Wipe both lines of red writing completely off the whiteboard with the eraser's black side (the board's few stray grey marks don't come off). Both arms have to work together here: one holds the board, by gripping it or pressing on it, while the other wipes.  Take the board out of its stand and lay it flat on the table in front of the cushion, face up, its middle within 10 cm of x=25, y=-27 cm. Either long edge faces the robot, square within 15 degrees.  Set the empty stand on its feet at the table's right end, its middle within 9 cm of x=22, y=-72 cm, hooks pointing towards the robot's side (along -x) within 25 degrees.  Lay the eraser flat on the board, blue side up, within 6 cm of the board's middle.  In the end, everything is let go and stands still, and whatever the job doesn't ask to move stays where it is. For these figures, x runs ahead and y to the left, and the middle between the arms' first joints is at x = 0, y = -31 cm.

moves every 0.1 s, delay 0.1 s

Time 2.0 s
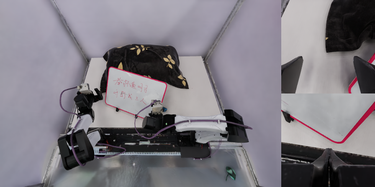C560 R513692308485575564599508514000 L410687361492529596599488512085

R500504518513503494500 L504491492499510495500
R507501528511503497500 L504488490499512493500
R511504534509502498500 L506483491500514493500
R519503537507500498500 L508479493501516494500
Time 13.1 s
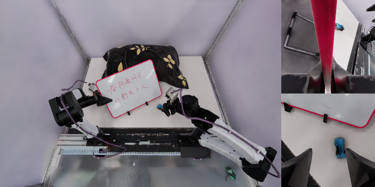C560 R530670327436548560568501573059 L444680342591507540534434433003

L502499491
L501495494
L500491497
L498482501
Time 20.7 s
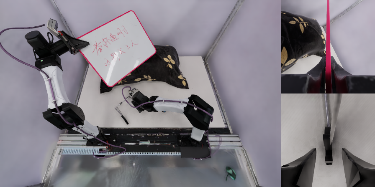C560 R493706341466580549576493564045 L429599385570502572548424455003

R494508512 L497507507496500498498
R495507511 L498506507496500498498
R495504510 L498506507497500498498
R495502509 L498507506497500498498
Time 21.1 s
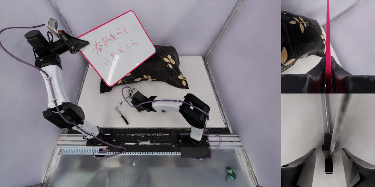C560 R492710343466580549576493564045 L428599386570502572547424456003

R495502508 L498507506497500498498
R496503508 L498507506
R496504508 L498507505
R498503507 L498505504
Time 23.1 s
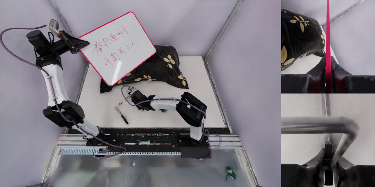C560 R489711346463579550576494565013 L428600388570503572546422458003

R504502499500501499488
R504502499500501499488
R504502499
R504501499
R505494498
R506486498
R514476496
R520465494
R530460493499502500490
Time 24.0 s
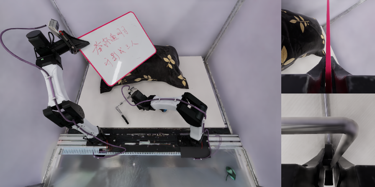C560 R492710346466580550576492564013 L428600388570503572546422458003

R534458494501503503490
R528460497502503505490
R528464498503505507490
R528467500504506507490
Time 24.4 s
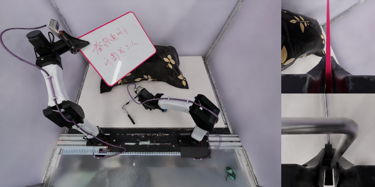C560 R505704343472583549579490561013 L428600388570503572546422458003

R533470499504508507490
R521472501504506507490
R520473501504507508490
R522476501504507509490
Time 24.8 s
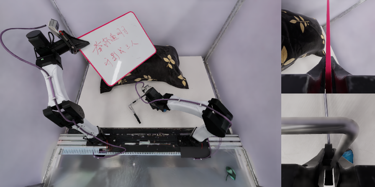C560 R517700342477583551582489556013 L428600388570503572546422458003

R532479498504509508490
R524479500504508508490
R521479500505507509490
R522482500504507509490
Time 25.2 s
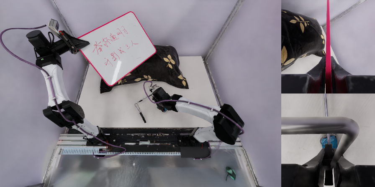C560 R529698340481583553586488549013 L428600388570503572546422458003

R532485498504509508490
R523483500504507508490
R521483500504505509490
R523485499504505508490
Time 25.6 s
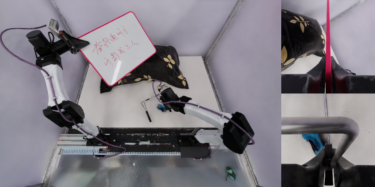C560 R541697339486582555591488540013 L428600388570503572546422458003

R531487498504506507490
R522486498504504507490
R520486499504502507490
R522488498504502507490
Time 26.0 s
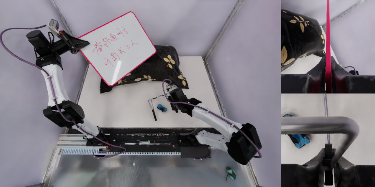C560 R553696337491582557595489531013 L428600388570503572546422458003

R530490497504504507490
R521489498504502506490
R520489499504501506490
R522490500504500506490
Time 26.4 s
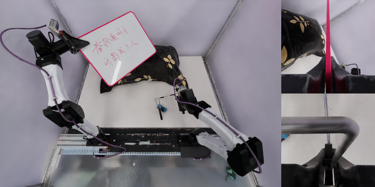C560 R565696335497581558597489521013 L428600388570503572546422458003

R529491499504501506490
R522489501505500505490
R519489501506499505490 L502501497501500501498
R520490502505498505490 L504502494503501502498
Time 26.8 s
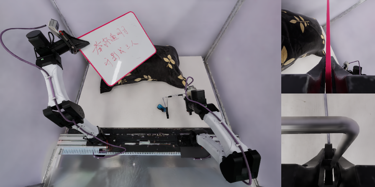C560 R578696333502582557599490512013 L428600388570503572546422458003

R528491501506500505490 L506503492504502503498
R522490504506499504490 L506502491504502503498
R519493504507496504490 L510497483507504505498
R520496505507496504490 L515494477510506507498
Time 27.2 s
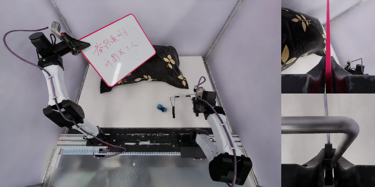C560 R589696330506583556600491503013 L428604389570503572546421459003

R528498505508497504490 L518494472512507508498
R522497508508497503490 L518491472511507507498
R521497511509494502490 L518491472512508508498
R524497514510494501490 L518492472512508508498
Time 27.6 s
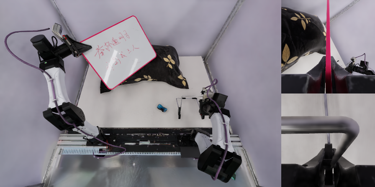C560 R600699326508585553600493496013 L430604385572503570548426453003

R532498515511496500490 L518496472513509509498
R528496516512496499490 L516498475510508507498
R529496518513495498490 L517498475511508507498
R531496519513495498490 L517498474512508508498
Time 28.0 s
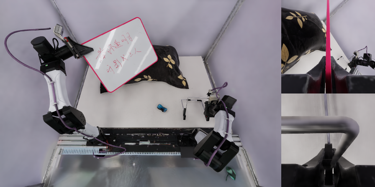C560 R609703323508585551600495492013 L433605380576501565549433445003

R537499518512497498490 L518500472512508508498
R537505518512496497490 L520499467515509510498
R535506523514494496490 L522500464516510511498
R528506525514493494490 L524502462517511512498
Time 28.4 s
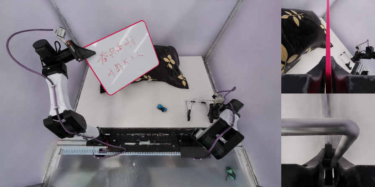C560 R619709322507585551599498489013 L437606375579501561549441436003

R519510520511494495490 L524504463518512512498
R510507515508495496490 L524514465516510511498
R504506510506497497490 L522524468515509510498
R500505507504497499490 L522531471514507510498
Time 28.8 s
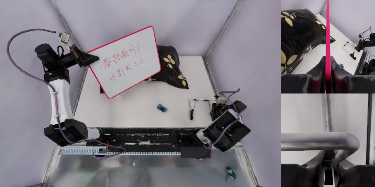C560 R625711326509581558600495492013 L443608366585500553548456424003

R498505506503497500490 L520533474516505510498
R496505504502497500533 L520533475517504510498
R496505504502497501533 L519534476518503510498
R495504503502497501529 L518532479518502510498
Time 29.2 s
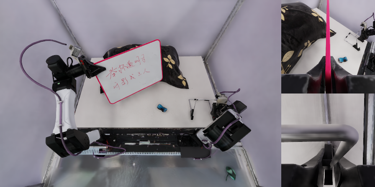C560 R627711327512580559599492492028 L450619357588501548546467418003

R500500500500500500500 L500500500500500500498
R500500500 L500500500500500500498
L497495504
L499500497
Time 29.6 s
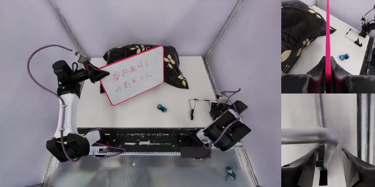C560 R628711327514579559599490491044 L453623355589502546545471415003

L500499495
L500499495
R497495498 L501505492503500501498
R495490495 L503511489506500502498
R492479490 L506523484510500504498
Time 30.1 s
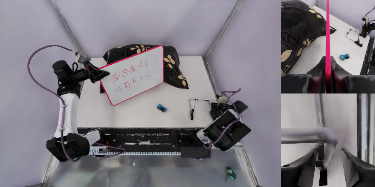C560 R628711327514579559599490491044 L453624355589502546545471415003

R490467487 L508531482513500506498
R488455489503497499500 L508534483516500507498
R489445493505496497500 L509534485518500508498
R490455498505495498500 L506523491516500507498
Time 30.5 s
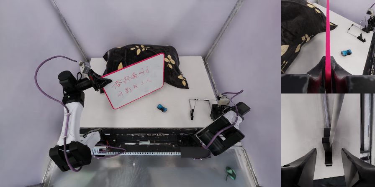C560 R625705320514582555599491489044 L455634349589501546545478414003

R479461505504492500500 L503517496514500506498
R469466511503488502500 L502512499513499506498
R462462515503486501500 L502515499512499505498
R460457518504485500500 L502516499509499504498
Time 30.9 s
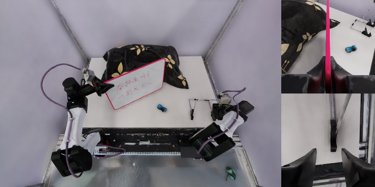C560 R620696318511583555599491494044 L457641346589501546546487412003

R460457517504486500500 L501514500507500503498
R459460516503488502500 L500511502506500503498
R467468513503491502500 L499508503506499503498
R465473511503492502508 L499508503506499503498
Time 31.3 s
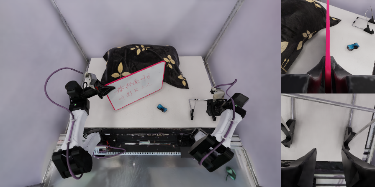C560 R609687323503584555599490511044 L457645345589501546546490412003

R461477510503492502508 L500509502505499502498
R454476512504490502506 L500510502505500502498
R466477511505494502500 L500508502505500502498
R466480510506496502507 L500504502505500502498
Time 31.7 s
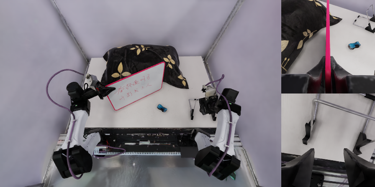C560 R597684324495585552597491524052 L457647345589501546546491412003

R463485509505496502507 L500503502504500502498
R454486511505493502505 L500503502503500502498
R462487510505496503500 L500503502503500501498
R464489509505498504506 L500503502503500501514
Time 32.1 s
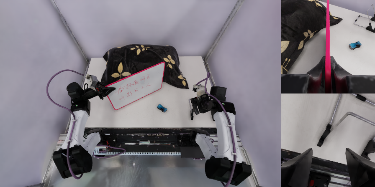C560 R585682325490586550594491534058 L457647346589500546546493411003

R461490510505498504506 L500503502502500501511
R453490511505495504500 L500503501501500501509
R460490512506496505500 L500506500
R462492514506495505500 L500507500496500500500
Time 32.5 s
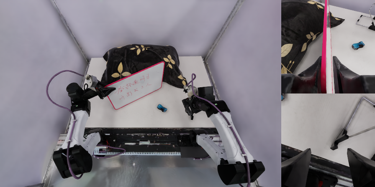C560 R574683325486587547590492543064 L457646346589499546546499411014

R460495516505492506500 L500507500496500499500
R460496516505491506500 L500506500495500499500
R454500517505486508500 L499507499496499499500
R453503517504483508500 L498508498496499499500
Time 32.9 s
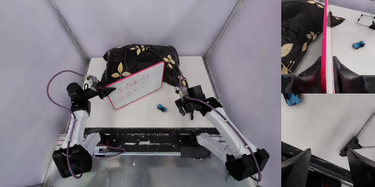C560 R565685326482589542585493551064 L457647346589500546546498411014

R460500516505485509500 L498507498
R457503514504482509500 L494513496
R453505513503478510500 L491518494
R456502511504480509500 L491517494
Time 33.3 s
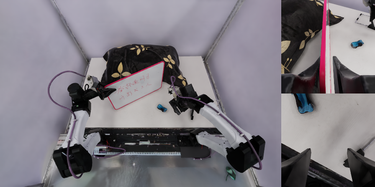C560 R557689329477590537578495562064 L457650346589501546546494411014

R454504510503478509500 L490517494
R453503511503478510500 L491518494505501501500
R459500510503481510500 L493528495505501501500
R466496509503486510500 L495533496505502501500
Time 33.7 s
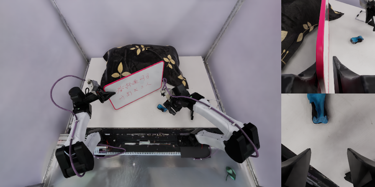C560 R548695330470591528566498575064 L454658344588501547547491412014

R474487509506491511500 L497522498505502501500
R477484509506493510500 L497517499506501502500
R479485508506494510500 L497514500507500502500
R480485507505494509500 L497516499507500502500
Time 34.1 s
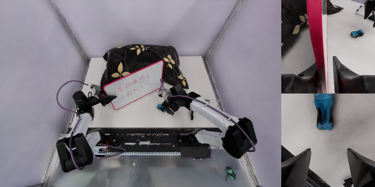C560 R546697331468591526562500578064 L454667343589501546546490412014

R480485507505495509500 L497515499505500501500
R482486506505496508500 L497510500505500501500
R487487506504497506500 L497505500506500501500
R492490504503499504500 L497505499505500501500
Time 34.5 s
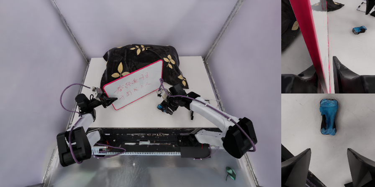C560 R542695332462589527559501581064 L454673343589501546546492411014

R497494502 L497506499504500501500
R500498500 L497505499503500501500
L497504499503500501500
R502501499 L497505499
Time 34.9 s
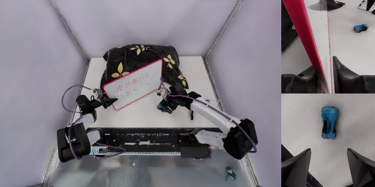C560 R540693333459587529558501581064 L454676343589501546546493411014

R501502499 L497505498
R501502499 L497503499
R502501499 L497500499503500500500
R502501499 L497499499503500500487
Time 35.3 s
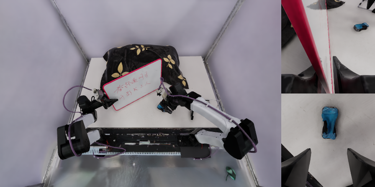C560 R540693333459587529558501582064 L454678343589501546546493411014

R502501500 L497498499503500500487
R502501500 L497497498502500500494
R502501500 L497498501503499501500
R502501500 L496498502
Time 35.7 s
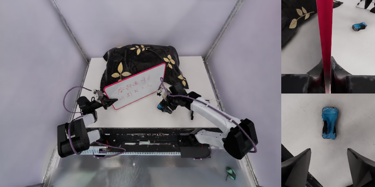C560 R540693333459587529558501582064 L454678342590500544544494410003

R502501499 L498498502
R502501500 L499498502
L500498502
L500498501
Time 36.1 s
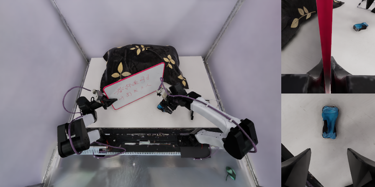C560 R540693332459587528558501582064 L454678342589500545545494411003

L500498501
hold
hold
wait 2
R497507502500500500494
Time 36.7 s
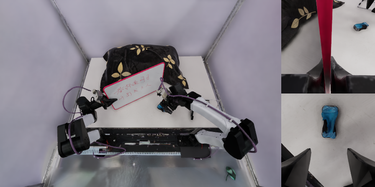C560 R540693332459587528558500581064 L454678343589500545545495411003

R494514503500501500494
R491523506500501500492
R489528507501502501500
R489530505
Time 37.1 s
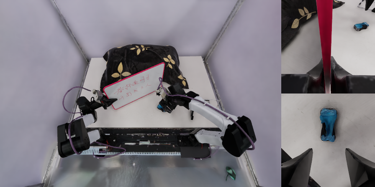C560 R539696334460587528559501581057 L454677343589500545545495411003

R491523503
R491517504
R492515504
R493517502
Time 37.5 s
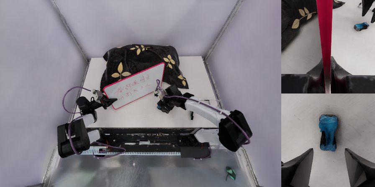C560 R537701336460587529560501580056 L454677343589500545545495411003

R494517500
R495516500
R496513499
R497513499
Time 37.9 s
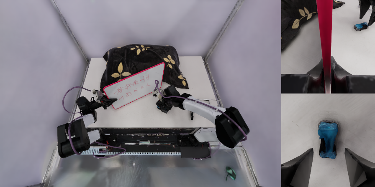C560 R535704337460587529560500580056 L454677343589500545545495411003

R497514498
R497513497
R498511496
R499509495
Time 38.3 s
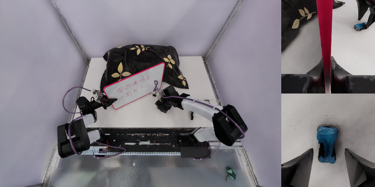C560 R534706338460587530560500580056 L454677343589500545545495411003

R500508495
R500508495
R501508494
R501507495
